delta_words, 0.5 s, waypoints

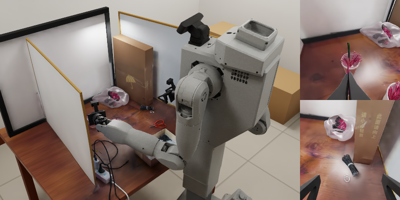R 86 1160 1760, -76 37 53, 57 -1 82, 89. L -329 1150 1532, -35 33 87, 93 0 38, 1. Camera 1337, 0 56 83, 100 0 0

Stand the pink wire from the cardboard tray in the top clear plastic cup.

R right 0 L left 28 down 6 away 87 tipaway 15 tipleft 6 close 1
